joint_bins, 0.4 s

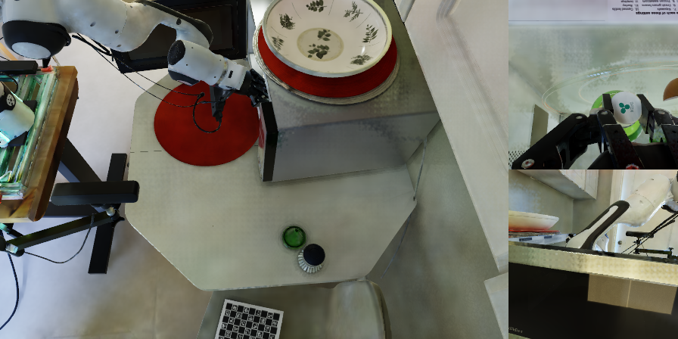R joints -11 56 22 -93 23 201 -40, 838 28 118, 77 7 -63, -9 100 0, 29. Camera 735 -716 1018, 3 47 -88, 100 -4 1

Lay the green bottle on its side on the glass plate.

127 133 130 132 126 131 128 171
